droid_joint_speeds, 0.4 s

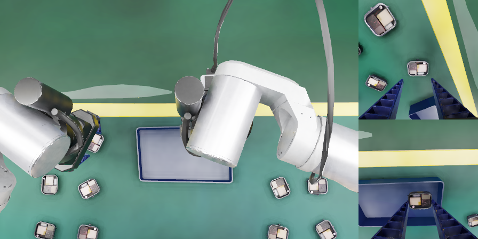R joints -65 -30 63 -89 -64 89 -22, 332 -56 55, 0 0 -100, 2 -100 0, 44. L joints -26 33 -19 -105 41 107 -9, 322 207 45, -1 -1 -100, 90 -43 0, 54. Camera 300 5 709, 11 1 -99, 0 -100 -1

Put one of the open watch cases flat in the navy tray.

[0.00, 0.00, 0.00, 0.00, 0.00, 0.00, 0.00, 0.69, -0.02, 0.05, -0.06, 0.00, 0.04, -0.04, -0.04, 0.48]
